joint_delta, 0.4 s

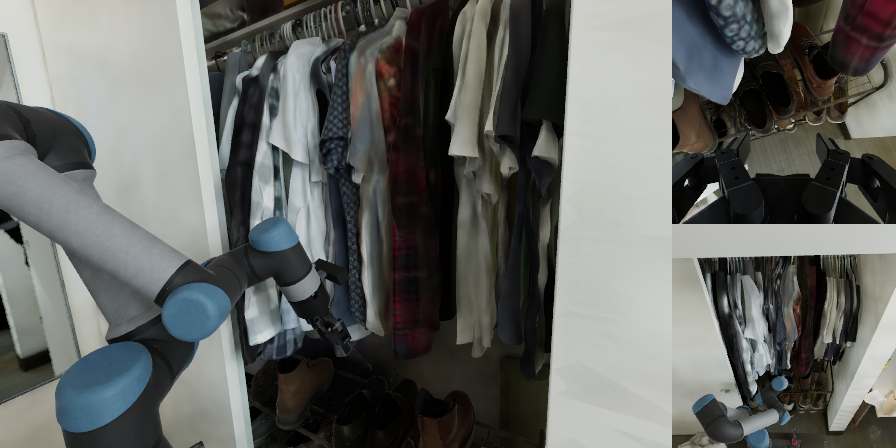R joints -233 -110 150 -150 -74 -33, 362 -144 127, 42 -10 -90, -29 -96 -3, 65. Camera -138 -540 494, 79 59 -18, 59 -81 -6

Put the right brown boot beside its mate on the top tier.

R391731578180653300475
